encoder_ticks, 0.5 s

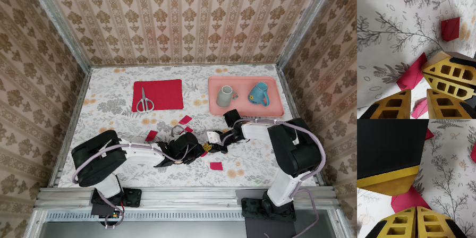R joints 22 107 49 -21 -49 -75, 236 -60 16, -20 74 -64, 97 26 0, 0. L joints -60 95 38 11 1 -88, 208 -31 34, 35 -59 -73, 37 -63 69, 14. Camera -93 20 851, 49 6 -87, 8 -100 -2
2303,3267,2610,1815,1487,1192,0,1360,3132,2486,2168,2060,1050,14

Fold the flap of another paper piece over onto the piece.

2306,3269,2612,1805,1497,1194,0,1362,3130,2478,2146,2061,1053,15
